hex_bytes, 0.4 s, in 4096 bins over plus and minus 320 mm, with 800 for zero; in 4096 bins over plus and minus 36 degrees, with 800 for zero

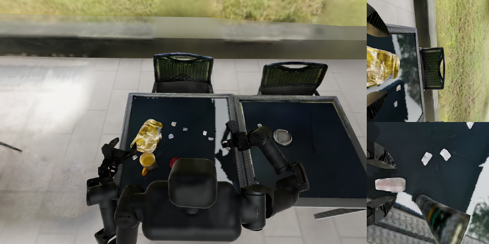R 281 1179 555, -18 91 36, 90 0 44, 54. L -300 994 489, 27 30 91, 96 -2 -28, 94. Camera 1223, 0 86 52, 100 0 0

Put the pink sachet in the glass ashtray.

8038038438028048016C8800800800800800800000
